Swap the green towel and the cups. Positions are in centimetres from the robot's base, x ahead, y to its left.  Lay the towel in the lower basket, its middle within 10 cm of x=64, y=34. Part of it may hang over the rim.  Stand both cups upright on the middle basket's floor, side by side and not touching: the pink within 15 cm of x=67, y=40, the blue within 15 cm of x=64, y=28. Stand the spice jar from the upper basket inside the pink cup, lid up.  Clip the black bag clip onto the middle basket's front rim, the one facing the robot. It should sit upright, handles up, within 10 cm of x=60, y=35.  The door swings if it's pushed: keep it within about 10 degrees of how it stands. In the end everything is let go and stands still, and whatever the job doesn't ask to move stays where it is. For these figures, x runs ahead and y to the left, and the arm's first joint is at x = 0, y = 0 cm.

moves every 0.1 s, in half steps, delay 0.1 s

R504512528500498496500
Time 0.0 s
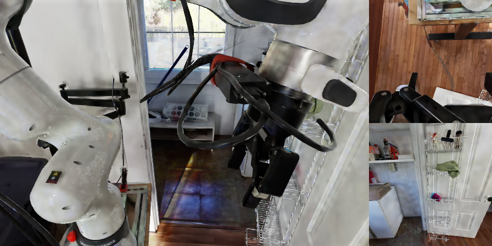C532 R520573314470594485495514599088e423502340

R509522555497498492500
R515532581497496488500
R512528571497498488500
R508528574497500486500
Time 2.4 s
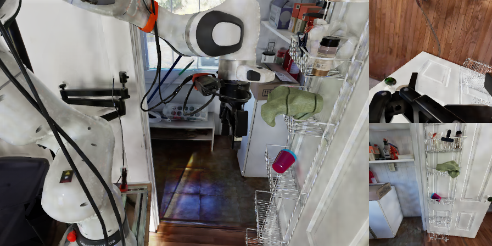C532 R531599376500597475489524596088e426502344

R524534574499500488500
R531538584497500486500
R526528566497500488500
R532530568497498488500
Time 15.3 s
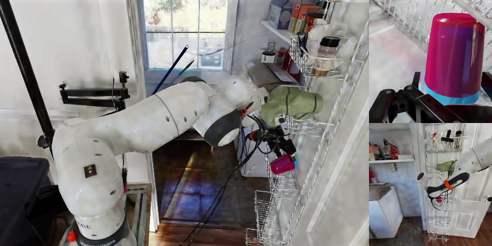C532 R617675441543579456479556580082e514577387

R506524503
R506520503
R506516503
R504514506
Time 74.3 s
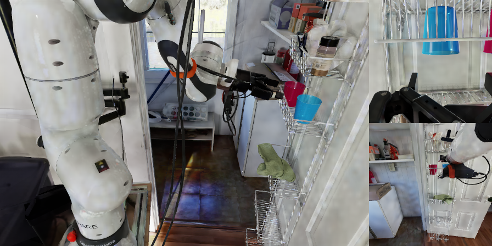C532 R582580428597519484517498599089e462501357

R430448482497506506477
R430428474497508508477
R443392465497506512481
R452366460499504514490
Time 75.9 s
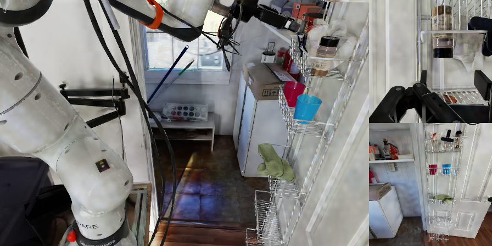C532 R575528413593532482519500598066e439499333

R515504513
R513502509
R508500503
hold
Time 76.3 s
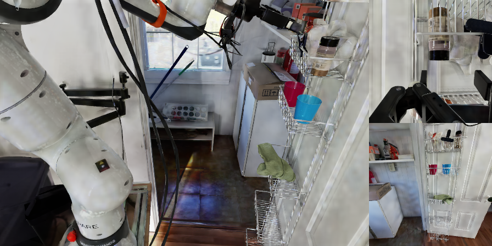C532 R578528415592534482519500598066e441499335

hold
R496498496
R494500499
R494500499
R494500497
R496500496
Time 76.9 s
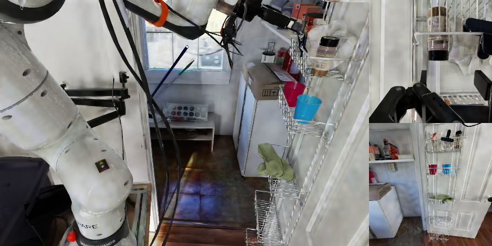C532 R578528415592535482519501598066e441499335

R496500494
R496500494
R496500496
R496502496
R496502496
R498504496
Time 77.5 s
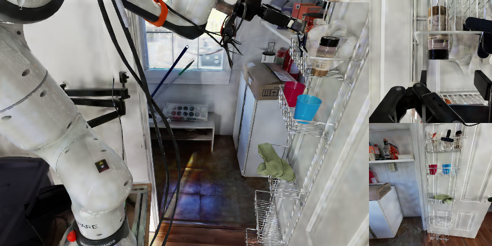C532 R578528415592534482519500598066e441499335

hold
hold
hold
hold
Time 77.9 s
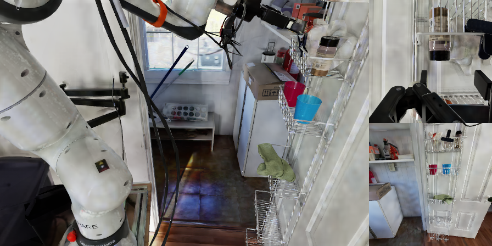C532 R577528414592534482519501598066e441499335

hold
R524504494502500504500
R547510488503500506500
R569516484503500510500
R585518485503500512500
R588518492501500512500
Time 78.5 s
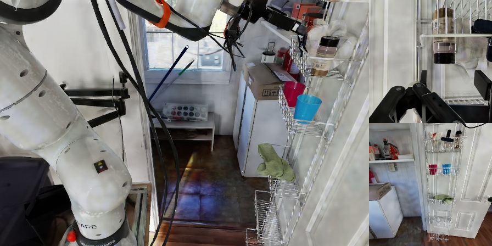C532 R582530410591538481520500598066e442499336

R586518499501498510500
R579518505501498508500
R571516508
R553510509
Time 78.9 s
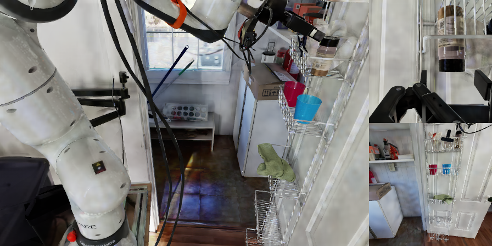C532 R592533408589542482520500598066e447498339

R547510512
R541508511
R541508509
R535506509
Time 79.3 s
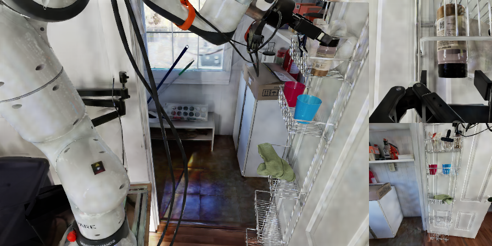C532 R596535408589543482520500598066e450498340

R535506509
R535504509
R537506509
R539506509
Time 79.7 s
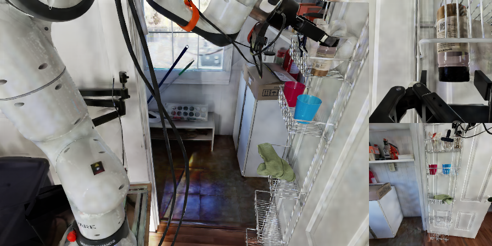C532 R598536407588543482520499598066e451498341

R535504509
R531502509
R525498510
R523498510
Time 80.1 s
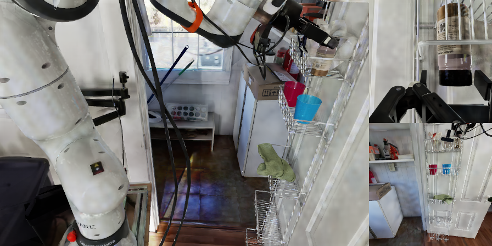C532 R600537407588543482520499598066e453499342

R521496510
R521498510
R519498508
R515500509
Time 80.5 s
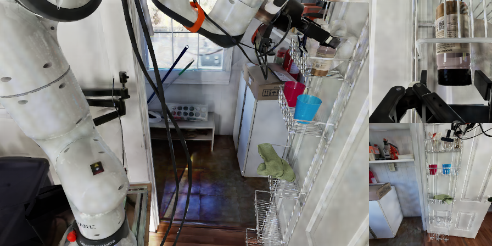C532 R601537408589543482520500598066e454499343

R507500507
R501498506
R496498502
R496498498
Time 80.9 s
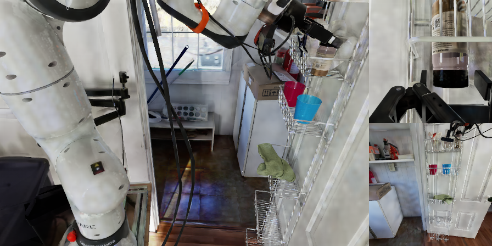C532 R603537409589543482519500598066e455499344

R496498496
R496500496
R496500496
R496500496
R496500496
R496500496
R496500496
R496500496
R496500496
R496500496
R496502496
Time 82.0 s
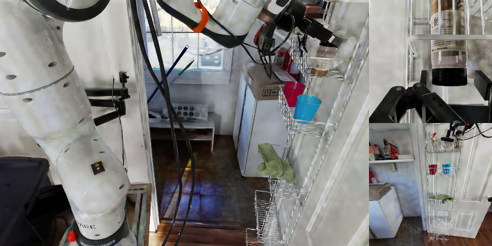C532 R603536409589542483519500598066e455499344

R496502496
R496504496
R498502498
hold
hold
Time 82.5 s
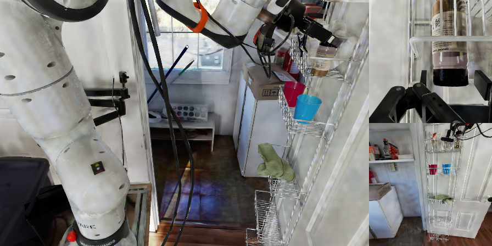C532 R602537409589542483519500598066e455499343

hold
R500500500500500500460
R500500500500500500460
R500500500500500500460
R500500500500500500460
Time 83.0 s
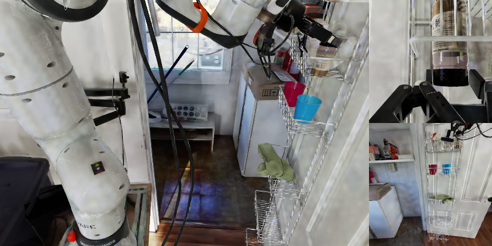C532 R602537409589542483519500598045e455499343

R500500500500500500460
R500500500500500500460
R500500500500500500460
hold
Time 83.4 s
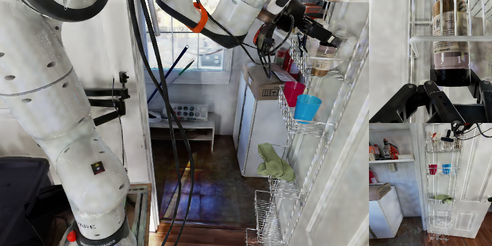C532 R602536408589542483519500598045e454499343

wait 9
R496472500500500496490
R492446499497500492490
R484428501496500480490
R476416504494500472490
R467424509493502460490
R459438510494502454490
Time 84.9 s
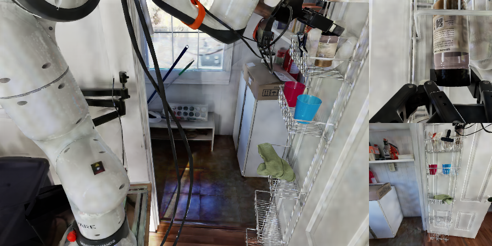C532 R600526408593531481519502598045e451499342

R453454510496502450490
R451462508496500450490
R448468506496500450490
R446468507496500450490
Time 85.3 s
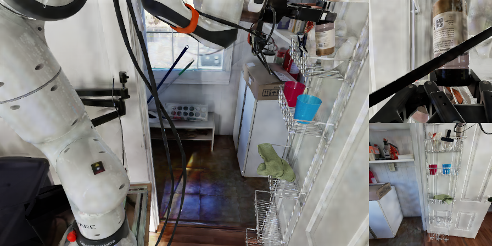C532 R592520411598503480520503598045e447498340

R430474508496498454490
R417480513496498458490
R434486508500498472490
R426490508500498478490
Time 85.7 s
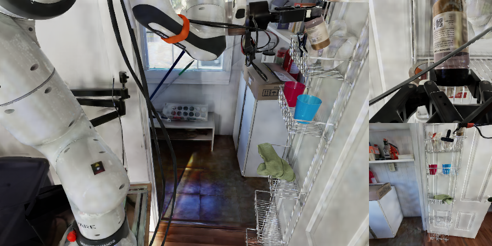C532 R583518413597485480520502598045e443499339

R422492509500498480490
R425492510500498480490
R415502515500498482490
R411508516501496486490
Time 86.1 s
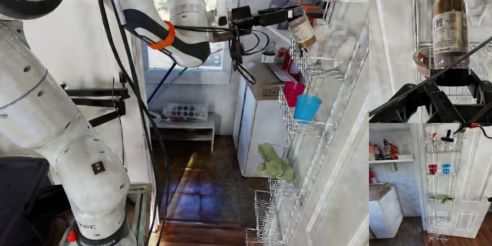C532 R573518414595477480521502598045e438499338

R413512516501496488490
R411522518503498490490
R413530519503500494490
R421532521504500496490
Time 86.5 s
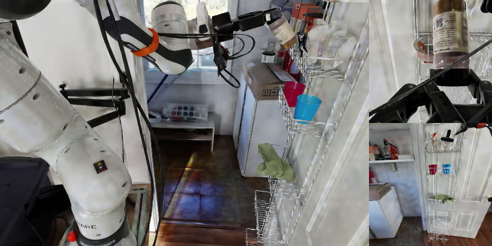C532 R560521418594471482520502598045e435500336

R443538539
R463542555506500496490
R483538554506500497490
R506544570
